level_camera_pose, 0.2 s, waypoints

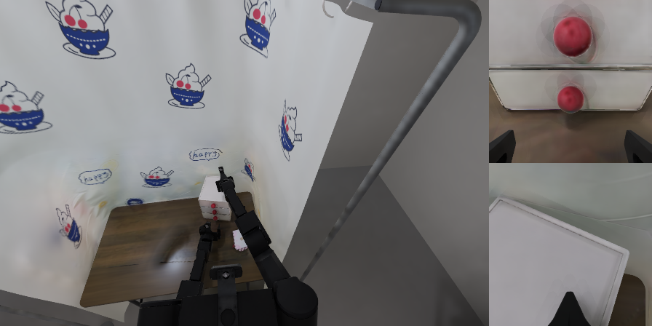R -134 1001 795, -21 67 71, 94 -5 33, 0. L -207 1203 614, 11 34 93, 99 0 -12, 80. Camera 1276, -1 72 69, 100 1 0
R466750449479567571594495533000 L448801403511534593599500488080

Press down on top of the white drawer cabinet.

R467751449479568571594494533000
